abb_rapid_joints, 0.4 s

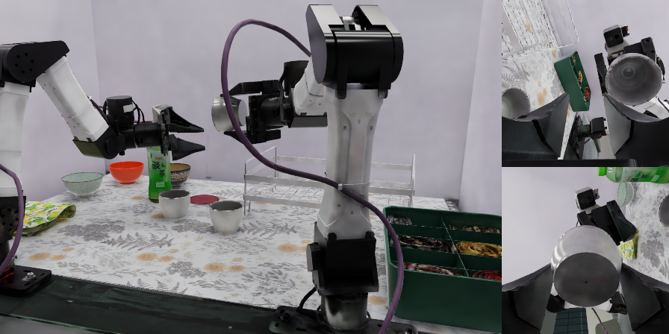R joints 22 86 51 29 -35 86, 348 -24 273, 54 84 -9, -3 -9 -100, 77. L joints -14 102 45 62 50 -76, 373 61 210, 45 -89 5, -29 -9 95, 43. Camera -545 -325 374, 94 27 -23, 27 -96 0
T_ROB_R: MoveAbsJ [22.3,86.2,51.2,29.0,-34.9,85.9], vmax, fine, tool0;
T_ROB_R: g_MoveTo 76.5;
T_ROB_L: MoveAbsJ [-13.6,102.4,45.4,61.8,49.9,-76.1], vmax, fine, tool0;
T_ROB_L: g_MoveTo 43.2;

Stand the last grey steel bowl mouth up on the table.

T_ROB_R: MoveAbsJ [23.5,91.1,48.9,40.5,-35.9,91.9], vmax, fine, tool0;
T_ROB_R: g_MoveTo 35.3;
T_ROB_L: MoveAbsJ [-12.8,104.9,44.7,73.9,50.9,-85.0], vmax, fine, tool0;
T_ROB_L: g_MoveTo 43.5;
